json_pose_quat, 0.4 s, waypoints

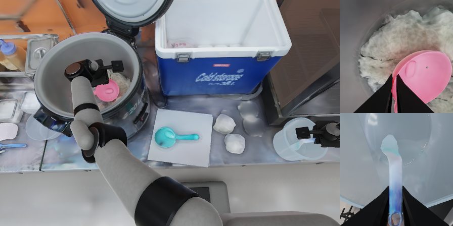R 287 -436 117, -3 -17 -98, 99 -10 -1, 18. L 572 434 174, 22 -11 -97, -96 -21 -19, 5. Camera 94 183 900, 40 -2 -92, -4 -100 1
{"right": {"position": [0.287, -0.436, 0.117], "rotation": [0.054, 0.739, 0.668, -0.068], "gripper": 0.018}, "left": {"position": [0.572, 0.434, 0.174], "rotation": [0.026, -0.768, 0.629, -0.119], "gripper": 0.005}}

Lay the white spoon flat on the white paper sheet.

{"right": {"position": [0.289, -0.433, 0.251], "rotation": [0.053, 0.739, 0.668, -0.072], "gripper": 0.010}, "left": {"position": [0.556, 0.420, 0.263], "rotation": [0.022, -0.770, 0.627, -0.115], "gripper": 0.000}}
